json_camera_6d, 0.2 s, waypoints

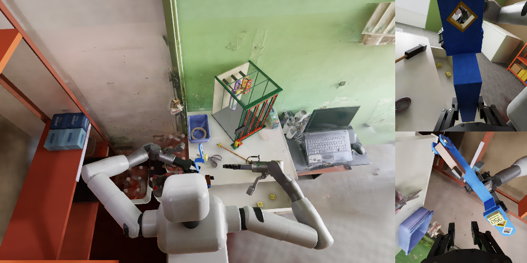R 151 185 1119, -91 2 41, -41 -7 -91, 26. L 0 209 1143, 93 36 -5, -25 53 -81, 30. Camera 1241, -1 -52 -85
{"right": {"position": [0.151, 0.185, 1.119], "rotation": [-0.008, 0.997, -0.078, -0.407, -0.075, -0.910], "gripper": 0.026}, "left": {"position": [0.000, 0.209, 1.143], "rotation": [0.266, -0.766, -0.586, -0.250, 0.532, -0.809], "gripper": 0.030}}

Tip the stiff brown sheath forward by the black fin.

{"right": {"position": [0.143, 0.187, 1.125], "rotation": [-0.062, 0.974, -0.216, -0.435, -0.222, -0.873], "gripper": 0.025}, "left": {"position": [0.000, 0.209, 1.143], "rotation": [0.266, -0.766, -0.585, -0.250, 0.531, -0.810], "gripper": 0.000}}
